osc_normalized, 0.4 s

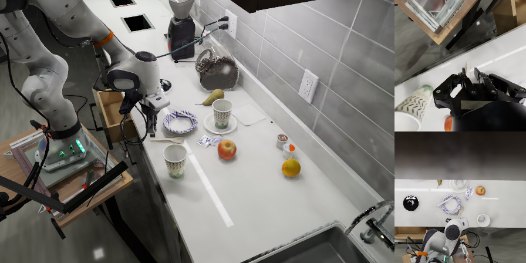R 261 -241 51, -2 0 -100, 69 72 -1, 32. Camera -191 -1013 876, 49 54 -68, 74 -67 0

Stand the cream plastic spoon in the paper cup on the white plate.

[0.002, 0.001, 0.000, -0.003, -0.009, -0.002, 0.28]
